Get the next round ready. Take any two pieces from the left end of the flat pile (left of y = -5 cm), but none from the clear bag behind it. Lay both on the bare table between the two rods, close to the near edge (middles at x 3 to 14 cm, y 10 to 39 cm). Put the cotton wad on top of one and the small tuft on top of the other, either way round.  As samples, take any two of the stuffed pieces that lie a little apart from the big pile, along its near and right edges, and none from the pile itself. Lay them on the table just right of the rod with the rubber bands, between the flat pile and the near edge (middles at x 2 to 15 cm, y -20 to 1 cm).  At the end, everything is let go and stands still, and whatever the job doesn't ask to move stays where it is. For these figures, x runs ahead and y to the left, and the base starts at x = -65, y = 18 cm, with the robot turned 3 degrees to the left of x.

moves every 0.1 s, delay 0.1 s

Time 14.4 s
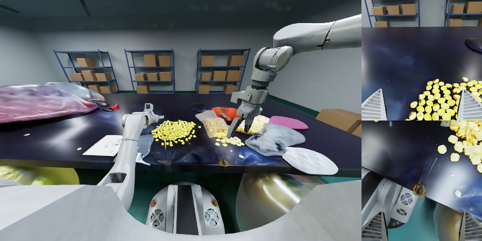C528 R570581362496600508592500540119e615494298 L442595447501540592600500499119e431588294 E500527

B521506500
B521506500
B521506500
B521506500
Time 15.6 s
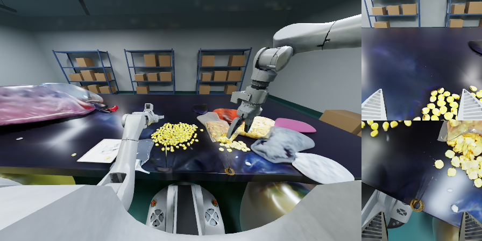C529 R576588358496600508591500541119e621501295 L447602442500540592600500500119e438595288 E500527

B521505500
B521505500
B521505500
B521506500
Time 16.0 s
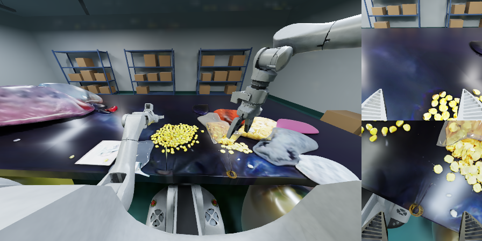C529 R579584362496600508592500539119e624497298 L453598448502540592600500498119e440590295 E500527

B516505500
B511504500
B506503500
hold
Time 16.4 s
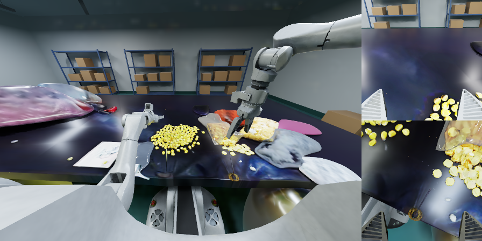C530 R571584357496600508592500539119e615497292 L444598443501540592600500498119e432591289 E500527

hold
hold
hold
R501500503499500500460
R502501507499500500460
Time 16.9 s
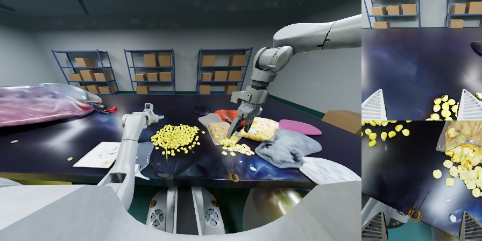C530 R571584357496600508592500539110e615496293 L444598443501540592600500498119e432591289 E500527

R504504518499500499460
R506509525498500498464
R506517527496500498472
R506522526496500498493
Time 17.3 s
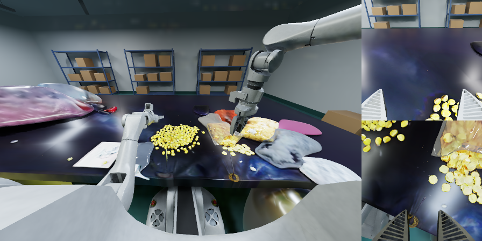C530 R573586366497600507592500539041e609492298 L444598443501540592600500498119e432591289 E500527

R506525524496500498500
R504529521496500499500
R502533518497500499500
R502532514497500499500e482512518
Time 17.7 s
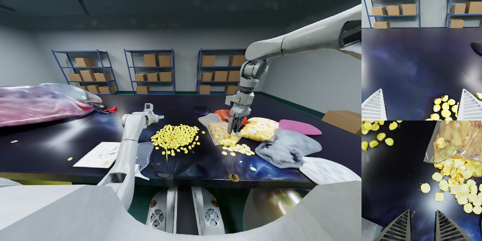C530 R576595376499600503592499539038e600495308 L444598443501540592600500498119e432591289 E500527

R500534510e486509513
R499535509
R500529504
R502531500
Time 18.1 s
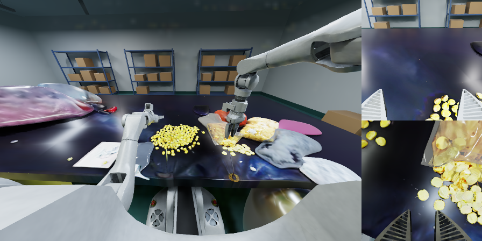C530 R576607381499600502592500539038e596500313 L444598443501540592600500498119e432591289 E500527

R502536499e495508505
R500530497e494503504
R495525499
R497527498
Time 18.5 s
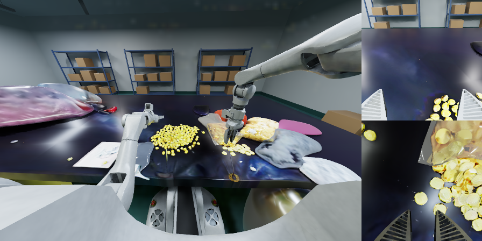C530 R577618381500600502592499538038e595502314 L444598443501540592600500498119e432591289 E500527

R500530496
R499520496
R500516497
R501516498e495504504
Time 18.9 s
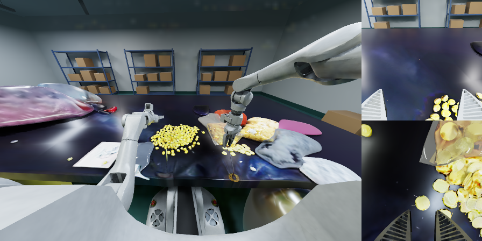C530 R576626381500600502592500539038e595506316 L444598443501540592600500498119e432591289 E500527

R501516497e495504504
R497512499
R498511498
R500510498
